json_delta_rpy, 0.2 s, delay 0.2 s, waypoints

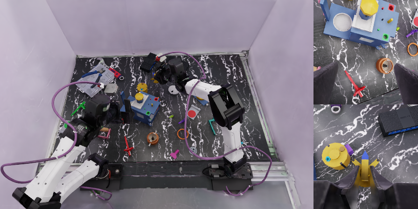R 489 39 121, 63 67 -39, 73 -68 0, 15. L 207 182 231, 74 -34 -58, -24 -94 25, 86. Camera -178 29 962, 50 1 -87, -1 -100 -1

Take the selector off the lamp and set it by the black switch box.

{"right": {"position": {"x": 37.7, "y": -19.2, "z": -37.9}, "rotation": {"roll": 1.2, "pitch": 0.0, "yaw": -5.8}, "grip": 0.00}, "left": {"position": {"x": 0.0, "y": 0.0, "z": 0.2}}}
